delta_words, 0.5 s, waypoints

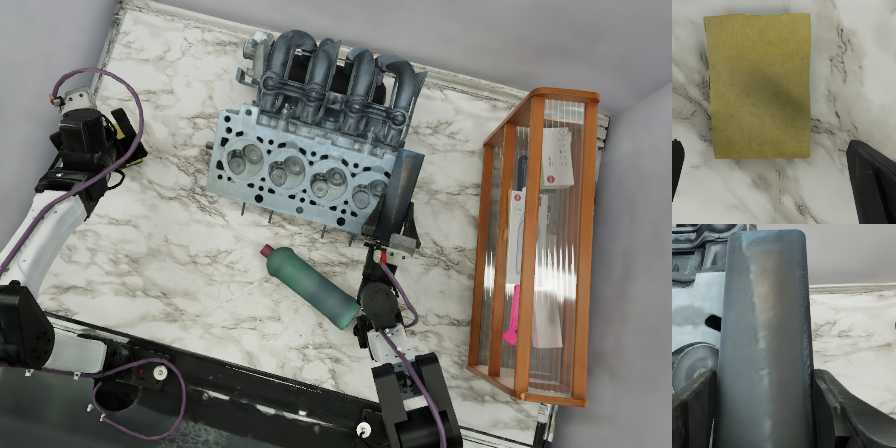R 111 914 163, 27 -16 95, 96 2 -27, 50. L -459 985 295, -27 73 63, 93 1 38, 87. Camera 1072, 0 99 14, 100 0 0

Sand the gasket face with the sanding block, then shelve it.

R left 1 down 2 away 6 tipnear 1 close 20 L right 0 tipaway 0
